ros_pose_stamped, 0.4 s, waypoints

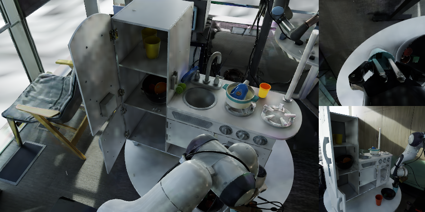R 480 -322 -394, -1 2 -100, 4 100 2, 33. Camera -215 -183 853, 68 26 -69, 36 -93 0
pose: {position: {x: 0.4796, y: -0.3221, z: -0.3941}, orientation: {x: -0.019, y: -1.000, z: -0.008, w: 0.005}}
gripper: {position: 0.0332}

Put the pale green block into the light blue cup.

pose: {position: {x: 0.4754, y: -0.3141, z: -0.3145}, orientation: {x: -0.051, y: -0.999, z: -0.003, w: 0.000}}
gripper: {position: 0.0335}
